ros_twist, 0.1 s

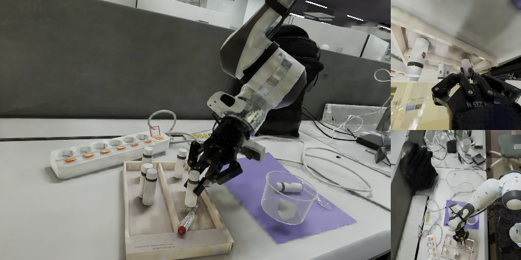R 441 88 58, -27 66 -71, -94 -34 4, 23. Camera 78 330 350, 80 -48 -36, -45 -88 18

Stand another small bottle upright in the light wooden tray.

twist: {linear: {x: -0.004, y: -0.001, z: 0.001}, angular: {x: -0.03, y: 0.04, z: 0.02}}
gripper: {position: 0.000}
